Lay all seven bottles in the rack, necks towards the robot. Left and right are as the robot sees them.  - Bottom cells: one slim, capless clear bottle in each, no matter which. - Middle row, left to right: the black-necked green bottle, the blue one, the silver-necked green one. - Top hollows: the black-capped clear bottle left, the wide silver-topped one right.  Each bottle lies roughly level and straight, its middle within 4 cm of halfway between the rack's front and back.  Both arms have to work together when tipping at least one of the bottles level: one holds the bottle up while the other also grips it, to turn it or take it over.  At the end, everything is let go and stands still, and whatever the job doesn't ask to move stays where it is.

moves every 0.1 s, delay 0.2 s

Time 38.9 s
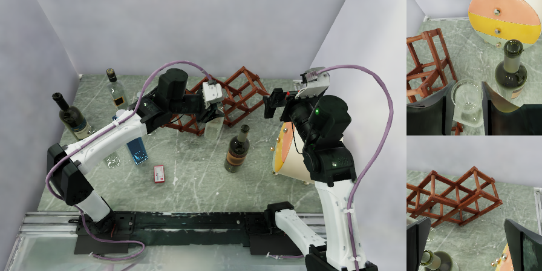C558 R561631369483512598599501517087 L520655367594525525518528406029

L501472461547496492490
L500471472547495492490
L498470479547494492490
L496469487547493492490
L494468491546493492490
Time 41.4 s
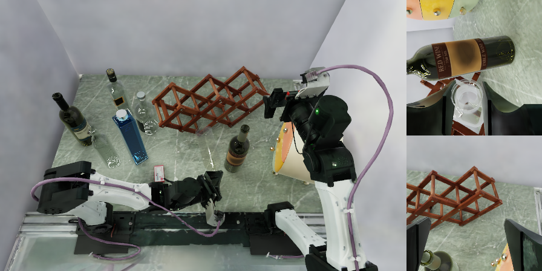C558 R561631369483512598599501517087 L524700332586535538473593475029

L499497500
L500496499
L500495500
L500495500
L500495500
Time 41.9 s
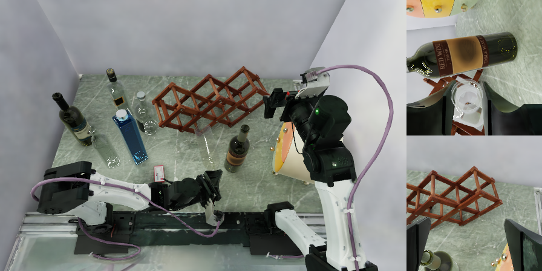C558 R561631369483512598599501517087 L523700333585534539473593477029

L501494500
L501493500
L501493500
L501493500
L501503503502501497490
L501514505502501496490
L501513510502501496490
L502511513502501497490
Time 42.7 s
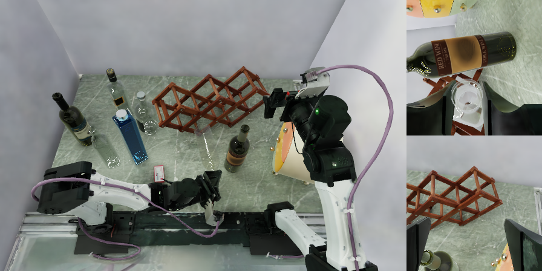C558 R561631369483512598599501517087 L522701332586533539474594477029

L502502517501499498490
L502495517502498497490
L503496512
L504498507
L504499505
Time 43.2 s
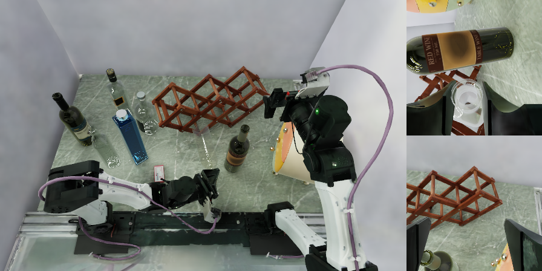C558 R561631369483512598599501517087 L521704337586532540475594477029

L504499505
L504500505
L503500506
L503500505
L503499503
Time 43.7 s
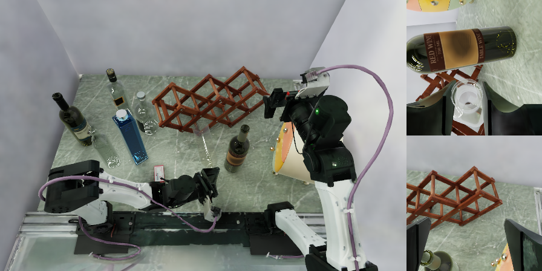C558 R561631369483512598599501517087 L522704337586532540476594478029

L503497502
L503497502
L502498503
L502498503
L502498503
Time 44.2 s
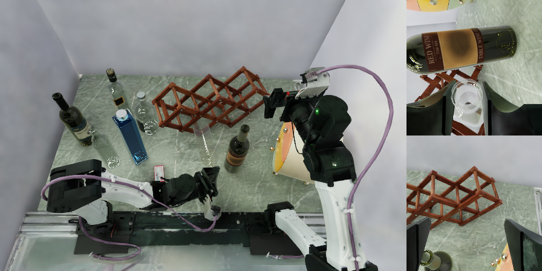C558 R561631369483512598599501517087 L522705338586532540476594478029

L502497502
L501497502
L501497502
L501497502
L501497502
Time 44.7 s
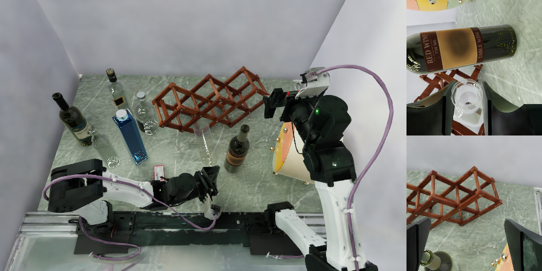C558 R561631369483512598599501517087 L522705339586532540476594478029

L501497502
L501498502
L501498502
L501498502
L501499502
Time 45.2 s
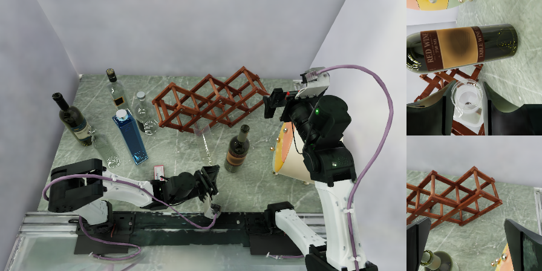C558 R561631369483512598599501517087 L522705339586531540476595478029

L501499502
L501499502
L501499501
L501498501
L501499502
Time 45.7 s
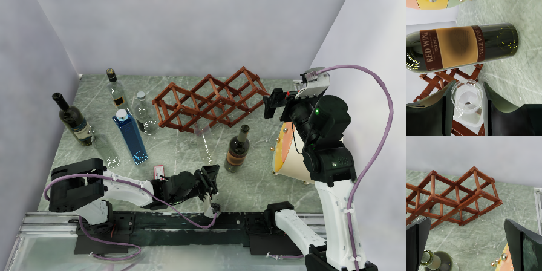C558 R561631369483512598599501517087 L522705340586531540476595478029

L501499502
L501499502
L501499502
L501498502
L501499502
L501499502
L501499501
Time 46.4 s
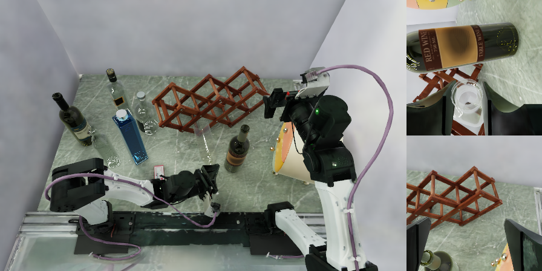C558 R561631369483512598599501517087 L522705341586531540476595478029

L501499501
L501498502
L501498503
L501499504501500500490
L500500505
L500502504
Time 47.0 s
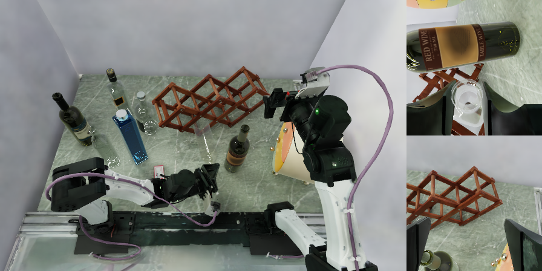C558 R561631369483512598599501517087 L522705342586531540476595478029

L500503504501499500490
L500502503
L500502501
hold
hold
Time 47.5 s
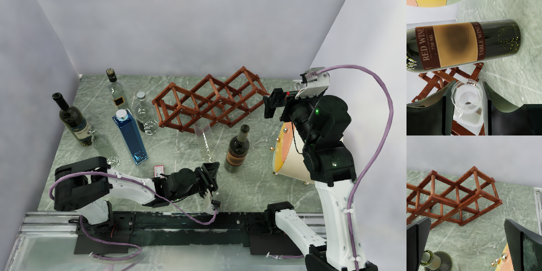C558 R561631369483512598599501517087 L522706343586531541476595479029

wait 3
L499501501
L499499505502498500490
L500497510504496499490
L502496517506495498490
L503495522507494497490
